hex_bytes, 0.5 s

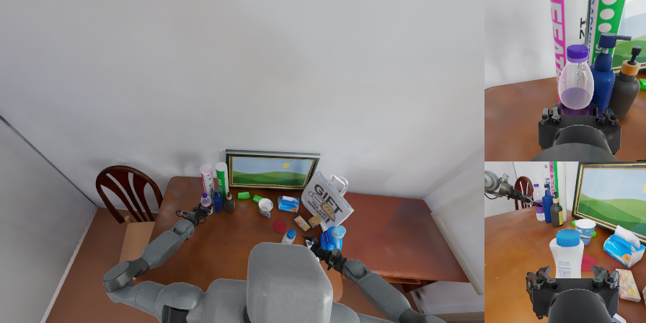R 354 1212 392, -63 53 57, 67 0 74, 88. L -196 1257 647, 27 52 81, 95 -1 -31, 57. Camera 1366, 2 78 63, 100 -3 0

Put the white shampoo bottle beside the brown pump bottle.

8047F8AF880A8117EB1E880680A7868058018111DA
